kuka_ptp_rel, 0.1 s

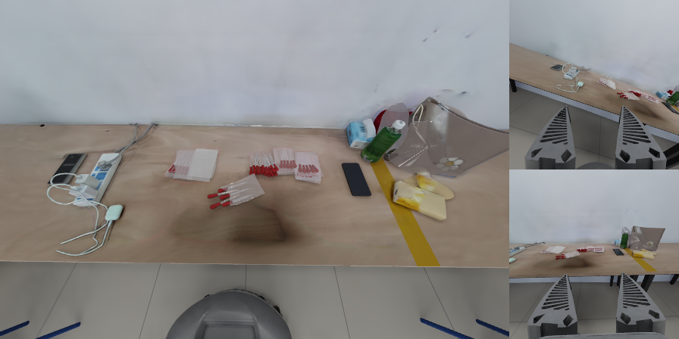R joints -144 3 9 -167 5 -24 6, 214 -262 174, 93 -1 -36, 0 -100 1, 119. L joints 140 -17 -10 -167 -16 31 -11, 214 264 163, 93 1 -36, 13 -95 29, 119. Base. Camera 401 -127 566, 55 2 -83, 1 -100 -2

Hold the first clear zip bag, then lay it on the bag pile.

SET_base({forward 4.5, left -1.6, turn_left 0.13})
